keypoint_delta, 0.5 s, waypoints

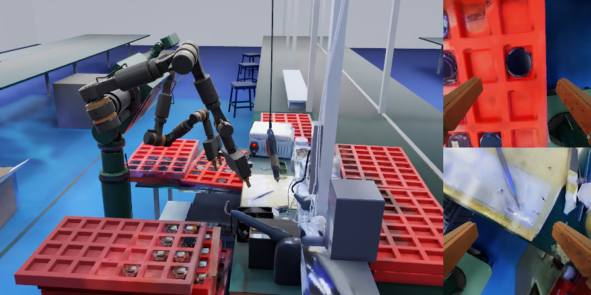R 93 715 1562, 35 93 15, 40 0 -92, 61. L -17 832 2009, 24 97 -8, -31 0 -95, 63. Camera 810, 0 34 94, 100 0 0

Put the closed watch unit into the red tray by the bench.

done
